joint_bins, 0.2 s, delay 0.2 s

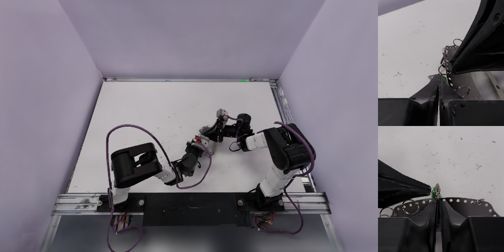R joints 14 103 33 53 -65 -2, 298 -71 96, 16 98 -12, 95 -19 -23, 2. L joints -68 113 37 73 -50 7, 278 -36 98, 95 -32 -4, -32 -93 -18, 2. Camera -110 11 854, 52 -1 -86, -1 -100 0

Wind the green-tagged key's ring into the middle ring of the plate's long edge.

127 126 134 111 127 133 0 128 128 128 128 128 128 0
